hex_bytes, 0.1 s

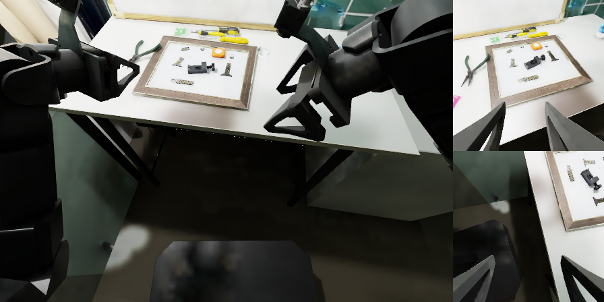R 80 234 211, -59 78 21, 35 1 94, 80. L -190 247 322, 40 50 77, 88 1 -47, 45. Base. Camera 393, 0 87 49, 100 0 0

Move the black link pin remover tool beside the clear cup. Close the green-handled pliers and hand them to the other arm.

8008008008008008003428008008008008008008D58407EC806
